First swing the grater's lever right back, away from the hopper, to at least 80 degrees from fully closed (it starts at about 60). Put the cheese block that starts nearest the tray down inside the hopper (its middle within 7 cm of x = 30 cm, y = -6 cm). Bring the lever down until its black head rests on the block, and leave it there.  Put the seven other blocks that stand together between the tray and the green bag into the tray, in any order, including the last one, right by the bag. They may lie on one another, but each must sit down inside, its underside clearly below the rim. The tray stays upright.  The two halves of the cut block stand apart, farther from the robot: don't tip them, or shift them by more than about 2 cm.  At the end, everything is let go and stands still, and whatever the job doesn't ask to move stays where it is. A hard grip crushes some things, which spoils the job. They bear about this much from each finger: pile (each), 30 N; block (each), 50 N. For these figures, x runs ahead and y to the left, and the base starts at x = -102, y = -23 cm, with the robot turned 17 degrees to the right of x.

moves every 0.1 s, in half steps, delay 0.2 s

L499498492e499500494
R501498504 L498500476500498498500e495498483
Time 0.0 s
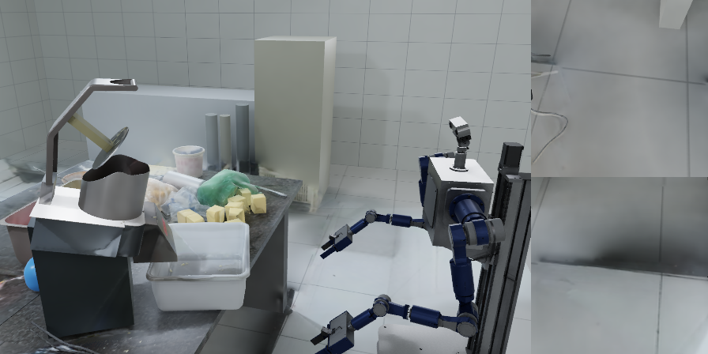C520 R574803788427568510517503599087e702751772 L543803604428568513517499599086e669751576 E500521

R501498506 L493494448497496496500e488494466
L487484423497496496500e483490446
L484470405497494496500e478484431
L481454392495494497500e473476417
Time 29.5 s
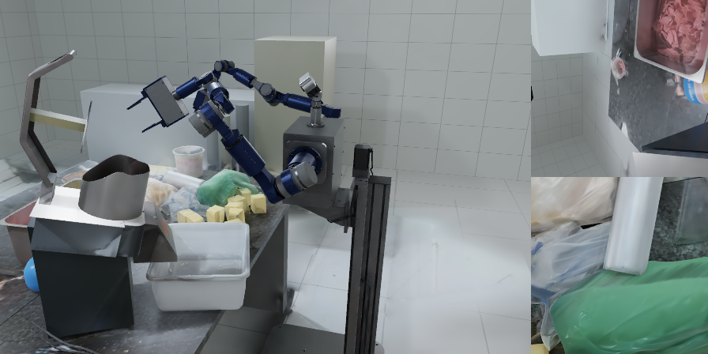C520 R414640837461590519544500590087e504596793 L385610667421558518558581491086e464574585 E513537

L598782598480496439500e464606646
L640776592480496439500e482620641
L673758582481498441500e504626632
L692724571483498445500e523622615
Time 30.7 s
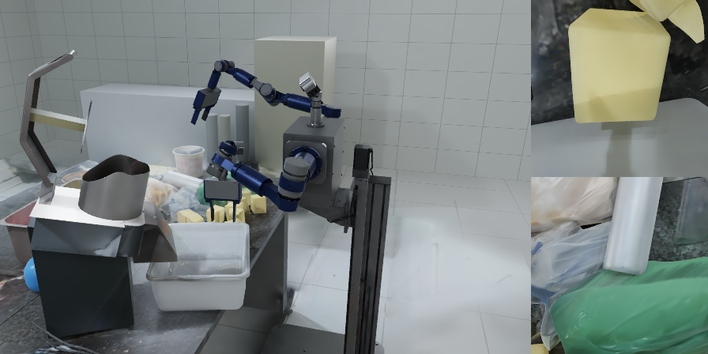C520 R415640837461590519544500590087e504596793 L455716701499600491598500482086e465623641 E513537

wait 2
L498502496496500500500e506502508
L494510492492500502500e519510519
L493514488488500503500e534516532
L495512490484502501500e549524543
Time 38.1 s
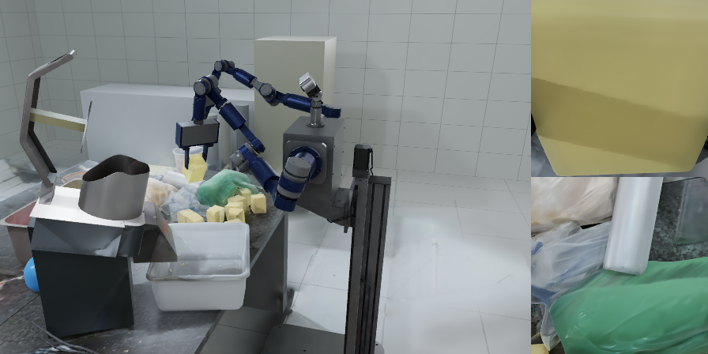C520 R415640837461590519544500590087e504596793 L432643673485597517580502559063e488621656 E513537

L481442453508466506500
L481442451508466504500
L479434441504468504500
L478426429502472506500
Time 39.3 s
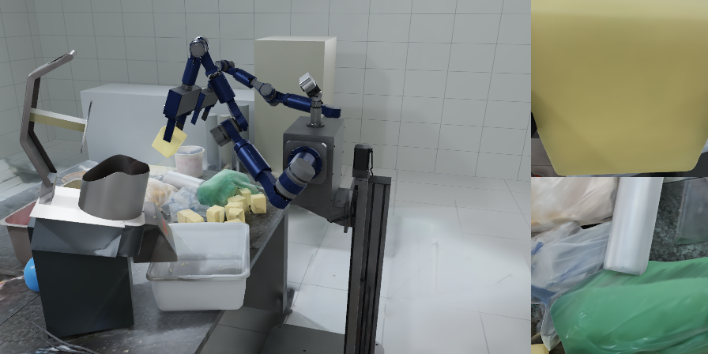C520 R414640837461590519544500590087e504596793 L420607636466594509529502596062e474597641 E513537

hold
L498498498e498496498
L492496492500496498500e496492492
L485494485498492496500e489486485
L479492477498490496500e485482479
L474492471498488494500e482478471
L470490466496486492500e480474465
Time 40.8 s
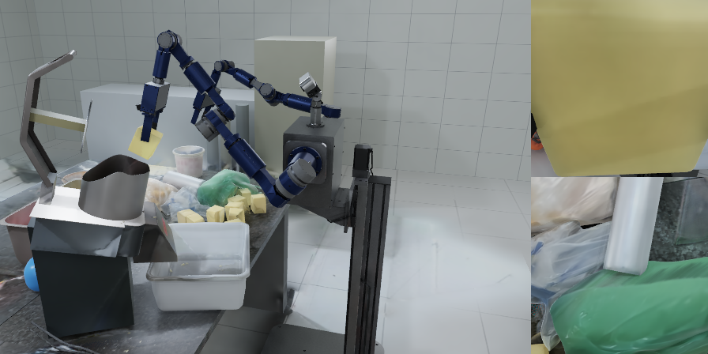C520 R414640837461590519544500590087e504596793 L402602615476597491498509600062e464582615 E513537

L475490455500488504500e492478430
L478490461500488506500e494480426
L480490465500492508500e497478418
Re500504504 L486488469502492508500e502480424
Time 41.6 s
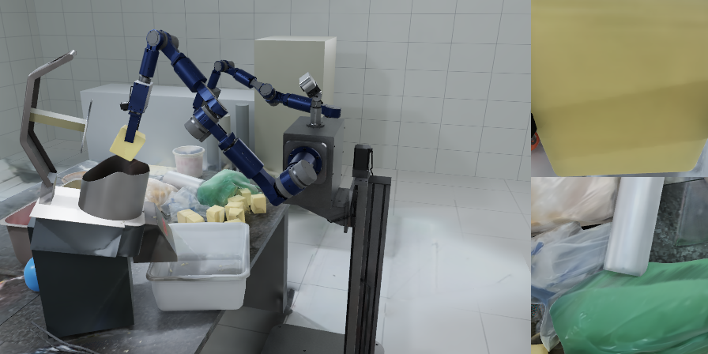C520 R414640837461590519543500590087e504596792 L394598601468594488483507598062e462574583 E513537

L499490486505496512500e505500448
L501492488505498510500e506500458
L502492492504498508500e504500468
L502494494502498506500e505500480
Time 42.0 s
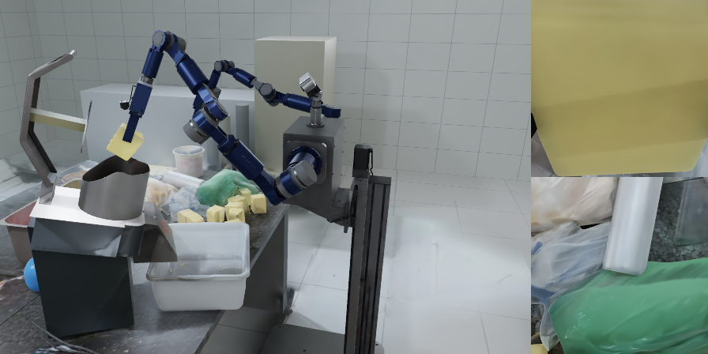C520 R414640837461590519544500590087e504596792 L394597599462592489481503598062e463574575 E513537

L500496496e503500488
Le502498498
hold
hold
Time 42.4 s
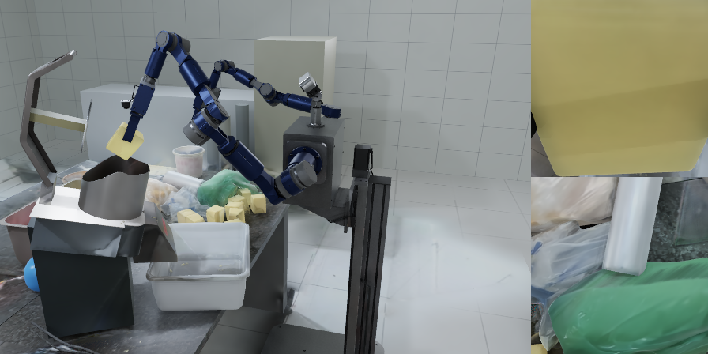C520 R414640837461590519544500590087e504596792 L394596598459591490480502598062e463574571 E513537

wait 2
L490522499502500496500e492510494
L466584496503502488500e469540486
L449650491505502478500e448572475
L451684485504500472500e446588471
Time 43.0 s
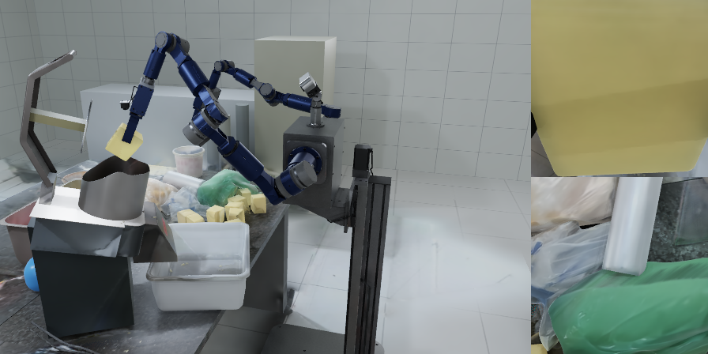C520 R414640837461590519544500590087e504596792 L391603598462592492481501598062e460579569 E513537

L465672482505498476500e458582472
L483616485503498484500e475556479
L496546492502500494500e492522492
L500506500
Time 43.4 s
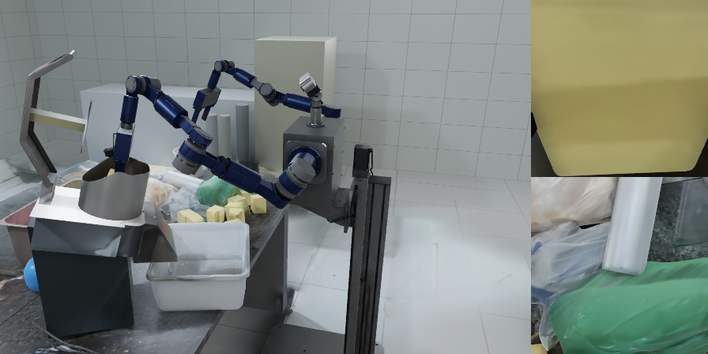C520 R414640837461590519544500590087e504596792 L383638594479598494480502598062e452592564 E513537

hold
hold
hold
L500500500500500498522
L500500500500500500522
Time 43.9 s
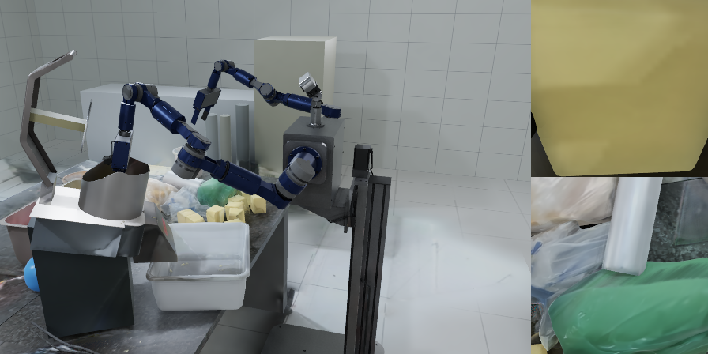C520 R414640837461590519544500590087e504596792 L383639594479598495480501598062e451595563 E513537

L500500500500500500506
hold
hold
hold
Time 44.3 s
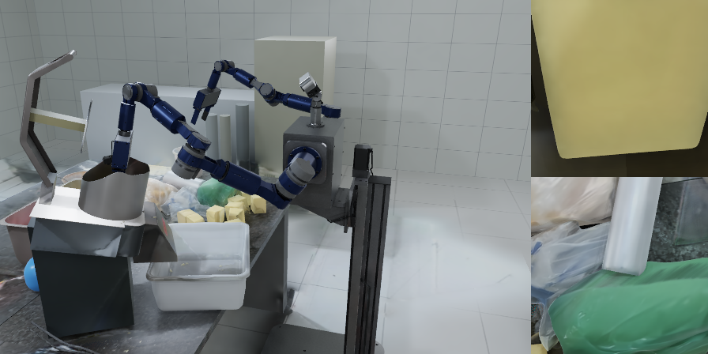C520 R414640837461590519544500590087e504596792 L383638594479598495480501598084e452594563 E513537

L510454503497500512500
L522406507493500524500
L525390509494500526500
L522392507496500526500
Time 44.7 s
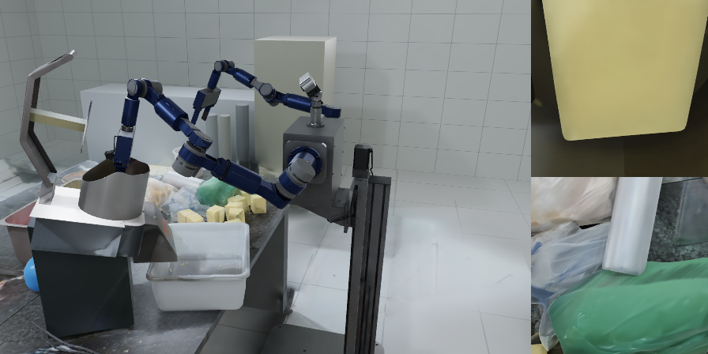C520 R414640837461590519544500590087e504596792 L385629596470595493480502598084e454590562 E513537

L522394507496500526500
L522396507494500526500
L516424503483508521500
L512450501473516516500
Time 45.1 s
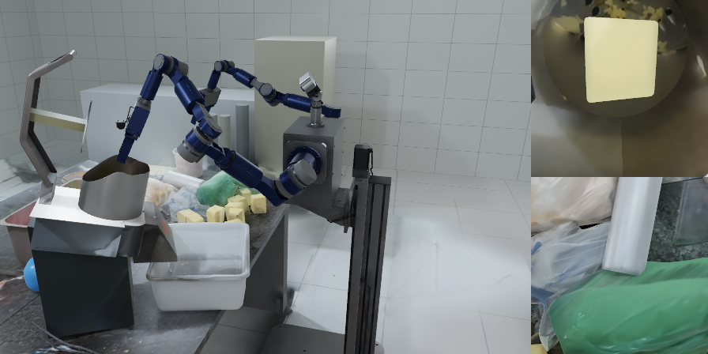C520 R414640837461590519544500590087e504596792 L390606597452587489480502598084e460582561 E513537

L510456501471516514500
L508456502471516514500
L508454502471516514500
L508454500471516514500
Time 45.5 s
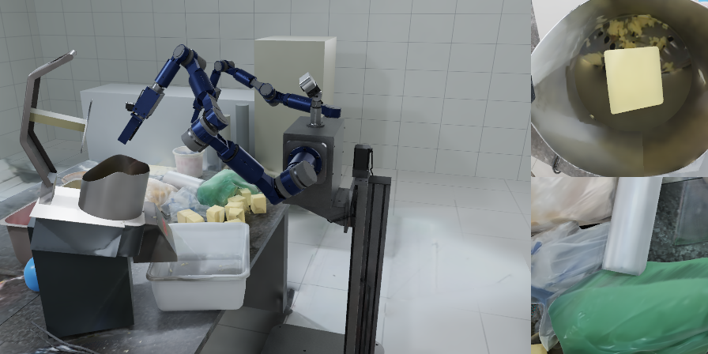C520 R414640837461590519544500590087e504596792 L392595598439576477493523597084e464576562 E513537

L510454499471516514500
L510454501471516514500
L508454502471516514500
L506454500471516516500
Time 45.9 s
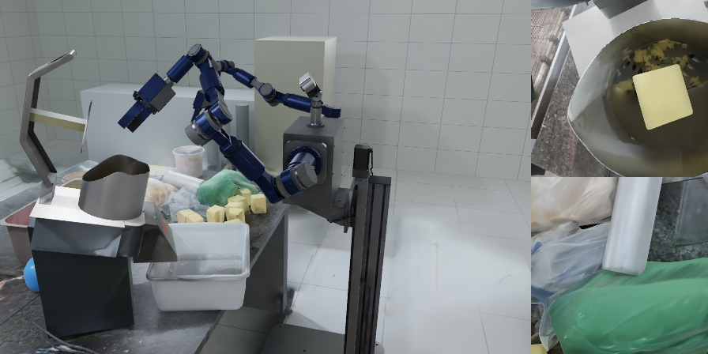C520 R414640837461590519544500590087e504596792 L394586598430565470500542591084e467573563 E513537

L504454498471516516500
L502456498471516514500
L500458498471516514500
L500458496473516514500
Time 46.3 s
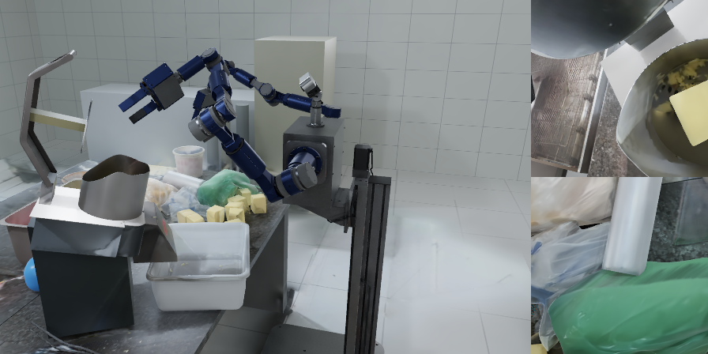C520 R414640837461590519544500590087e504596792 L395577598419549467505562578084e470571561 E513537

L496458494473516514500
L494460494471516514500
L492460492471516514500
L488456493473516516500
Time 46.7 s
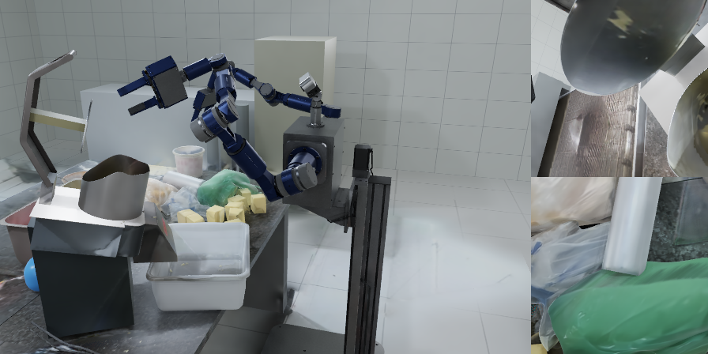C520 R414640837461590519544500590087e504596792 L395568597411532468507579561084e471571557 E513537

L483458491473516516500
L481462489471516514500
L479464485471516514500
L475464485473516514500
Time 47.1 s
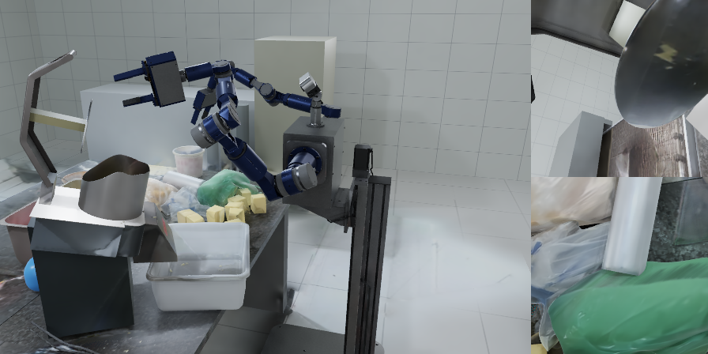C520 R415640837461590519544500590087e504596792 L391558595404514476504593538084e473575548 E513537

L473466484473516514500
L473466484473516514500
L473468484473516514500
L473468486473516514500
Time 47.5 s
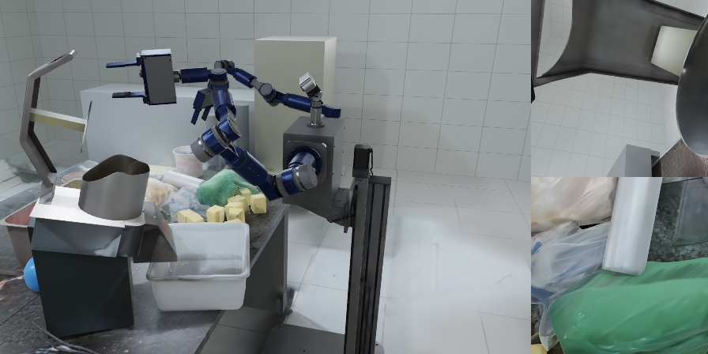C520 R415640837461590519544500590087e504596792 L386551592401500486498598519084e473581540 E513537

L473472488473516514500
L473474490473516514500
L459468490484508509500
L445464491
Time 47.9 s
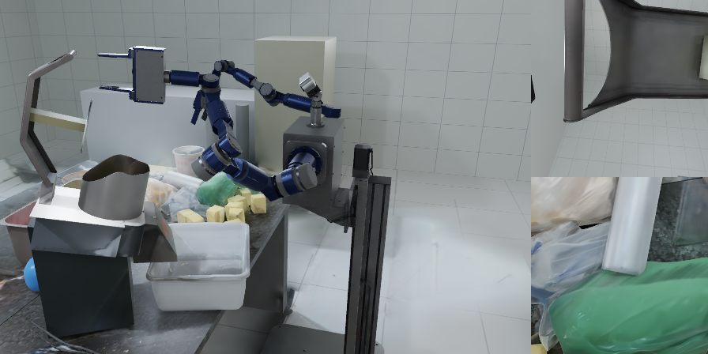C520 R415640837461590519544500590087e504596792 L381544591401488501488599497084e474588533 E513537

L458474498498500500494
L474484502500500500494
L478488501
L478488501
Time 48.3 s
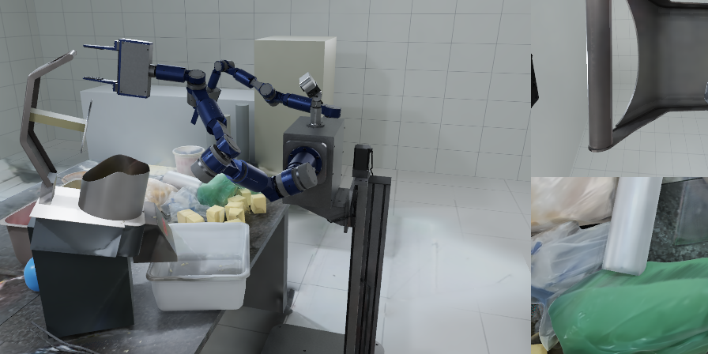C520 R414640837461590519544500590087e504596792 L372539590401487501487599496079e473588534 E513537

L480490501
L484492501
L488494501
L488494501500500500494
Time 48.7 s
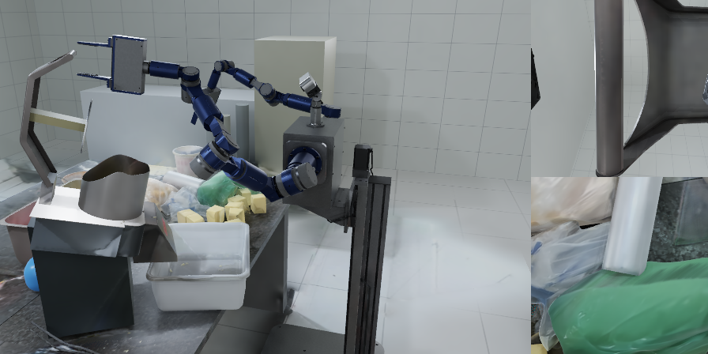C520 R414640837461590519544500590087e504596792 L368536590401487501487599496079e472587536 E513537

L486492499500500500494
L488492499
L490496501
L490496501
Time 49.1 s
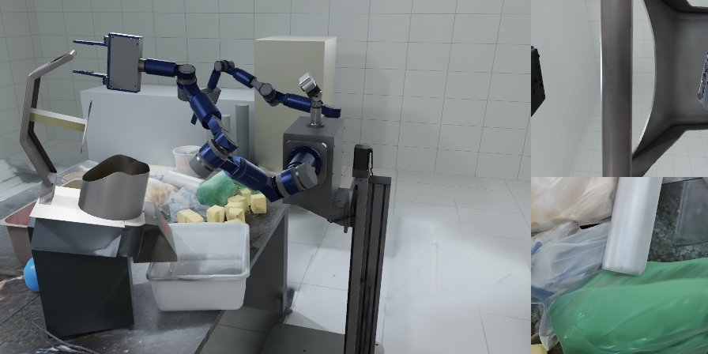C520 R414640837461590519544500590087e504596792 L365535590401487501486599496073e471586538 E513537

L490494501
L492496500
L494496500
L492496498
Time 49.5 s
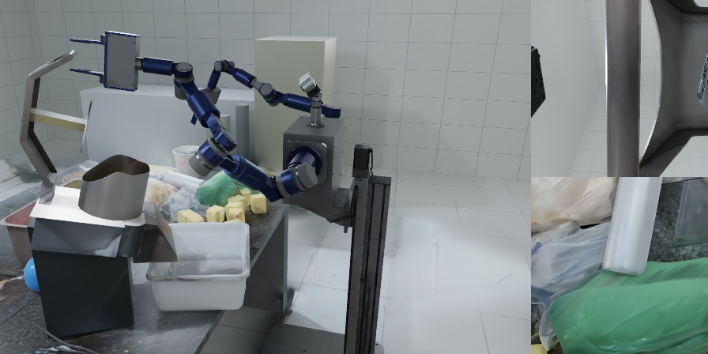C520 R414640837461590519544500590087e504596792 L363534590401487501486599496073e471585539 E513537

L492496498
L492496500
L492496500
L492496500
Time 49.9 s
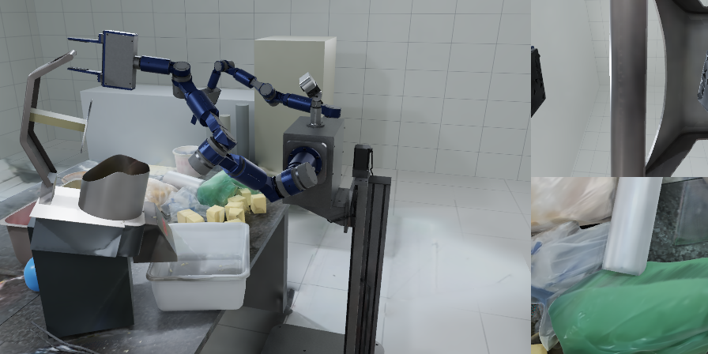C520 R414640837461590519544500590087e504596792 L362533590401487501487599496073e470585540 E513537

L492496498
L492496498
L494496500
L496498500
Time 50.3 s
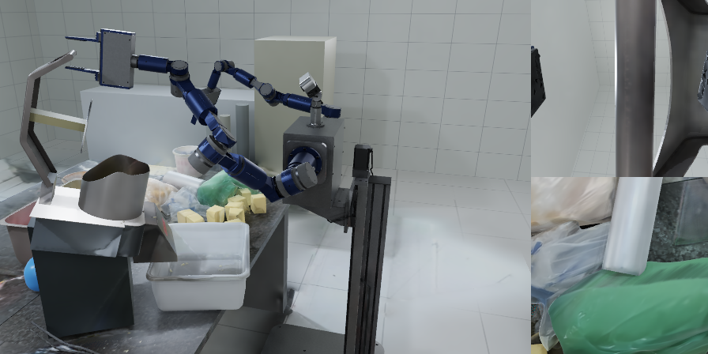C520 R414640837461590519544500590087e504596792 L360532590401487501487599496073e470584540 E513537

hold
hold
hold
L502500500498500500460
L502500500498500500460
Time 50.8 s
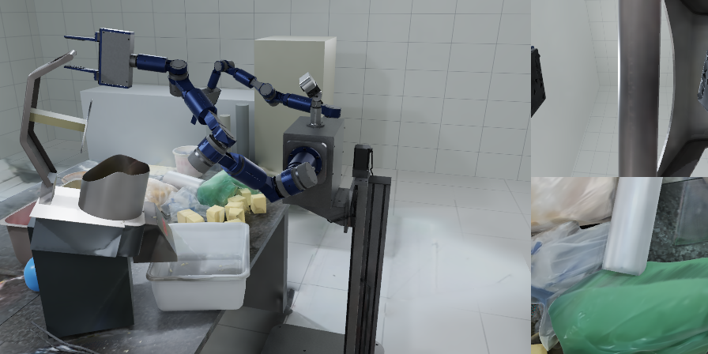C520 R414640837461590519544500590087e504596792 L360532590401487501487599496073e470584541 E513537

L512502501502500496460
L522506505502500494463
L524508507502500494482
L526506506500500494484
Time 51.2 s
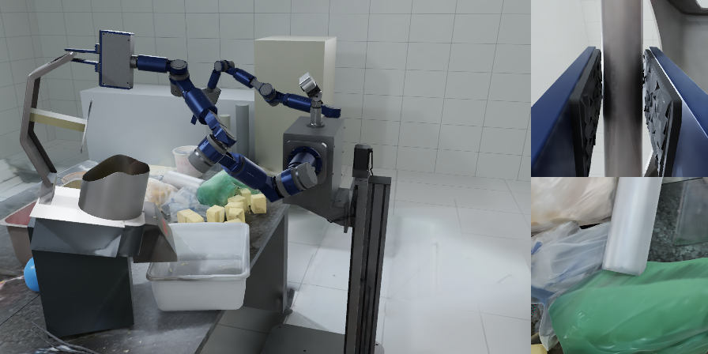C520 R414640837461590519544500590087e504596792 L361534590401490501490599498016e470583541 E513537

L524508507500500494484
L524508507500500494484
L524508507500500494490
L514504505
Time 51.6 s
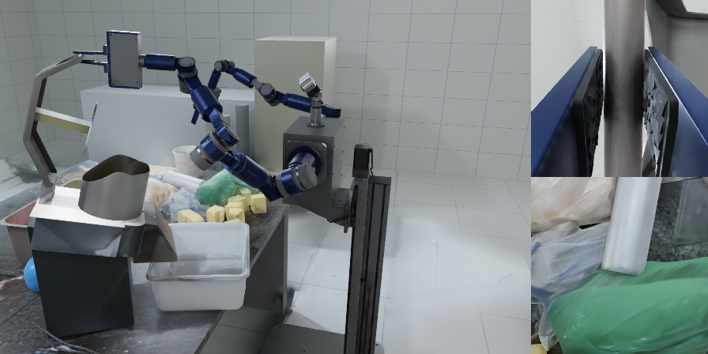C520 R415640838461590519544500590087e504596792 L367536592400494501494600499016e472582540 E513537

L514504505498500498490
L522510507500500494490
L524510507500500494490
L524510507500500494490
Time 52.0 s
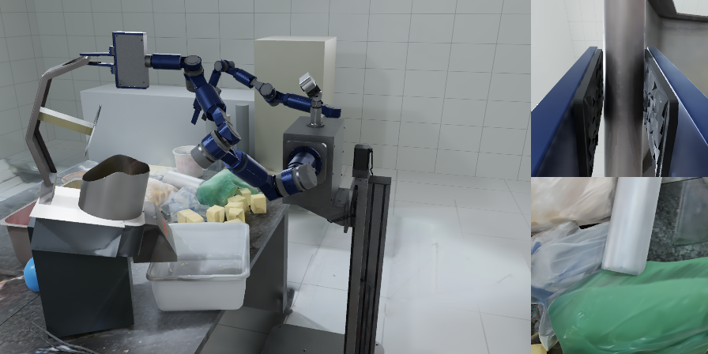C520 R415640838461590519544500590087e504596792 L371538593400498501498600500016e473581540 E513537

L524512507500500494490
L524510507500500494490
L522510507500500494490
L514506505
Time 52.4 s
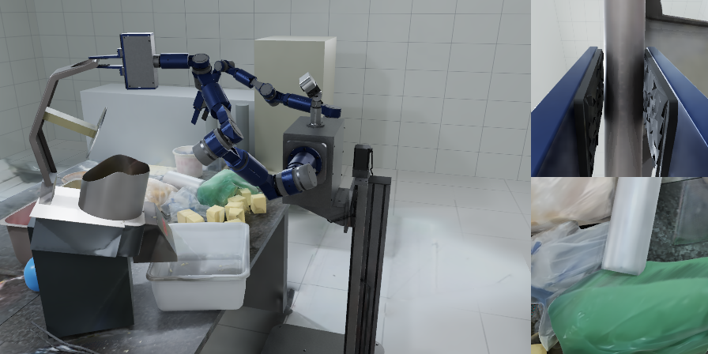C520 R415640838461590519544500590087e504596792 L376540595400502501502600501016e475580540 E513537

L514508505500500496490
L520514507500500494490
L522514507500500494490
L522514507500500494490
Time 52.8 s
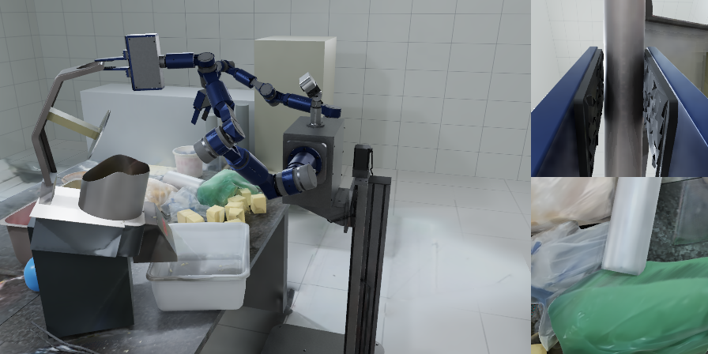C520 R415640838461590519544500590087e504596792 L380542596400505501505600502016e476579540 E513537

L522514507500500494490
L522514507500500494490
L522514507500500494490
L514510503
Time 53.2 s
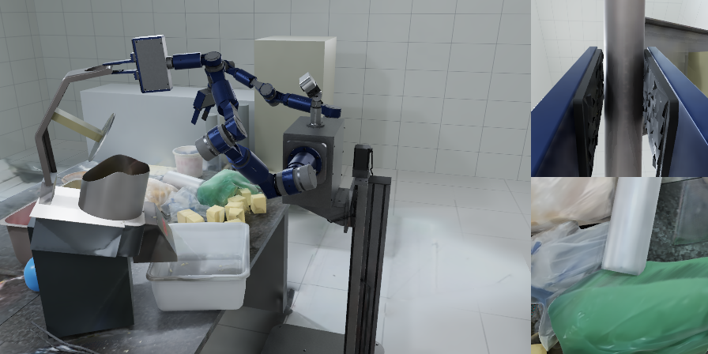C520 R415640838461590519544500590087e504596792 L385545597400510501510599504016e477578540 E513537

L512510505500500496490
L518516507500500494490
L520518507502500494490
L520516505502500494490
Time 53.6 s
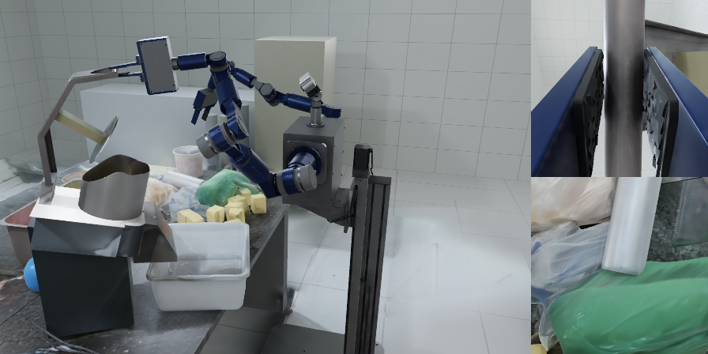C520 R415640838461590519544500590087e504596792 L389548598401513501513599504016e478577540 E513537

L520516505502500494490
L520518507502500494490
L522518507502500494490
L514510503
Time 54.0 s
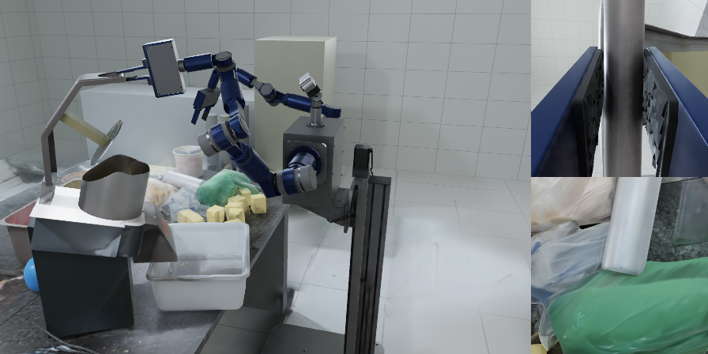C520 R415640838461590519544500590087e504596792 L393552600401517502517598506016e479576540 E513537

L512510503500500496490
L516516505502500494490
L518520507502500492490
L518520505502500492490
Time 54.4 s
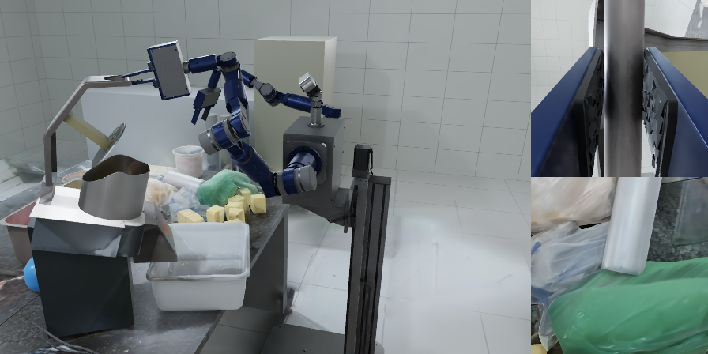C520 R415640838461590519544500590087e504596792 L397555601402521502521598507016e480575540 E513537

L518520505502500494490
L520520507502500494490
L520520505502500492490
L512512503
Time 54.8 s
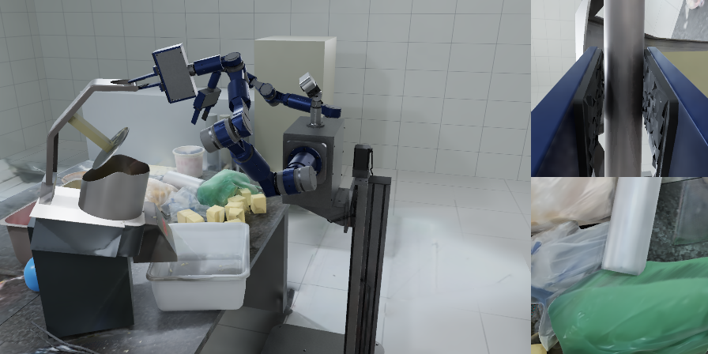C520 R415640838461590519544500590087e504596792 L402559602403526502526596508016e481575540 E513537

L510512503502500496490
L514520505502500494490
L518522505502500492490
L518522505502500492490
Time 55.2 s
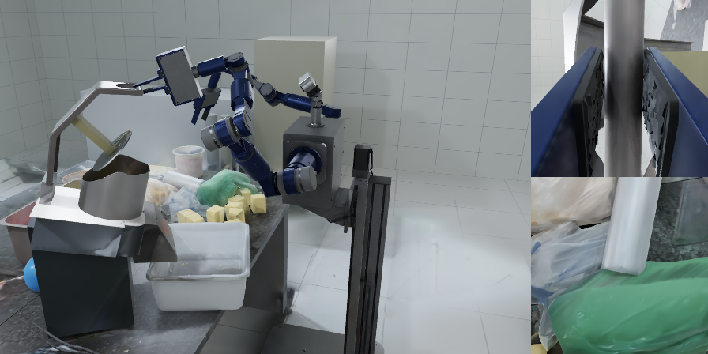C520 R415640838461590519544500590087e504596792 L404562603404529503529595509016e481574540 E513537

L516522505502500492490
L516522505504500492490
L516522505504500492490
L510514503
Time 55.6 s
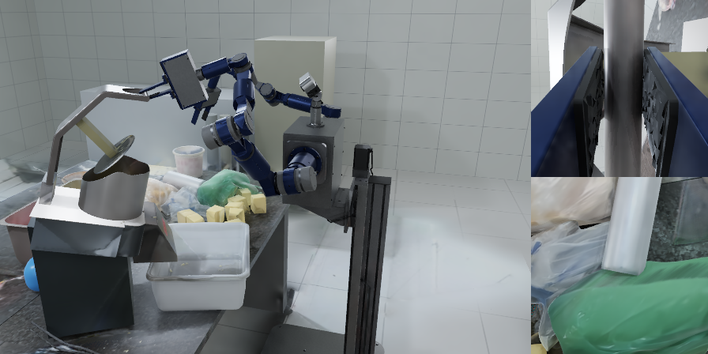C520 R415640838461590519544500590087e504596792 L408567604406535503535593511016e482574540 E513537

L510514503502500494490
L514520505502500492490
L516524505502500492490
L514524505502500492490
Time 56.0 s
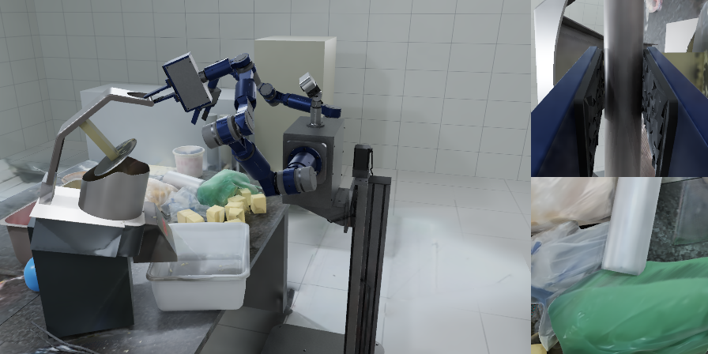C520 R415640838461590519544500590087e504596792 L411570605408539504539591512016e482574540 E513537

L514524505502500492490
L516524505504500492490
L516524505504500492490
L508514502
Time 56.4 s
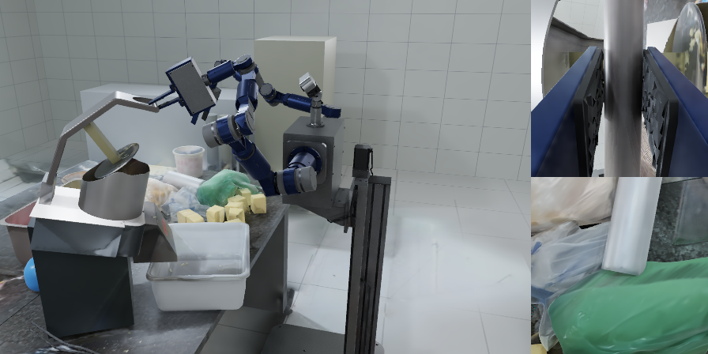C520 R415640837461590519544500590087e504596792 L414576606410544504544589514016e482573540 E513537

L508516502502500496514
L512524503502500494508
L512524503502500494500
L512524503502500494500
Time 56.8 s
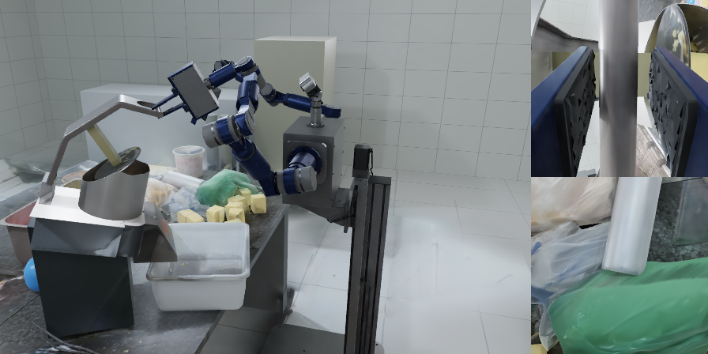C520 R415640837461590519544500590087e504596792 L416580607412548505548586515027e482574540 E513537

L512524503502500492500
L512522503502500492500
L510520503502500494500
L506516504
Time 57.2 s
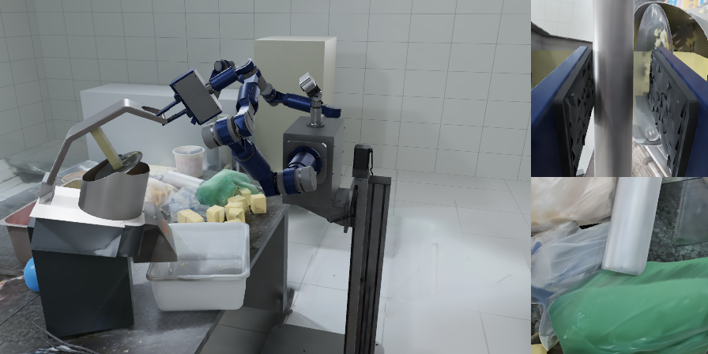C520 R415640837461590519544500590087e504596792 L419586607415553505553583516024e482574539 E513537

L506514502502500496500
L506516502
L506516502502500496500
L506514502
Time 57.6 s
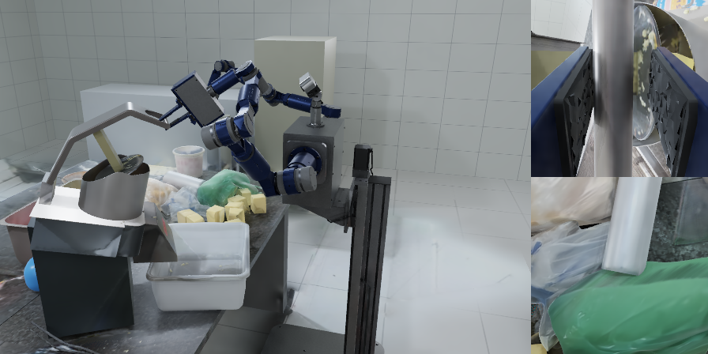C520 R415640837461590519544500590087e504596792 L421590608417555506556581516024e481575539 E513537

L504512502502498498500
L504510500502498496500
L504510500
L504510500
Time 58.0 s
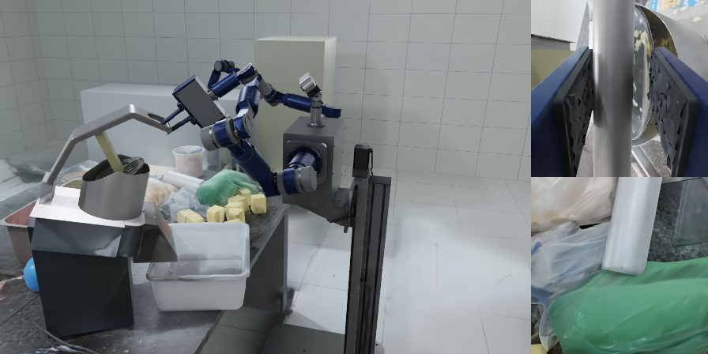C520 R415640837461590519544500590087e504596792 L422593608418557506557580518024e481575539 E513537

L504508502500500498500
L502506502
L502506500502500498500
L504506500
